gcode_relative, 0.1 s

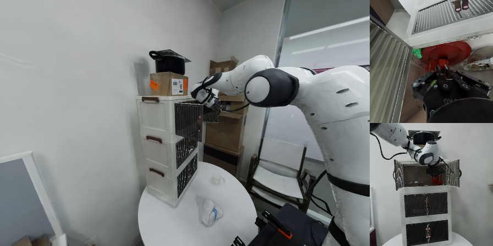R 845 -84 651, 69 18 -70, -25 97 0, 15. Camera 71 404 831, 84 -48 -26, -50 -87 -2

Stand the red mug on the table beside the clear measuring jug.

G91 G1 X0.3 Y0.5 Z0.3 A0.0 B0.0 C0.0 S0.3
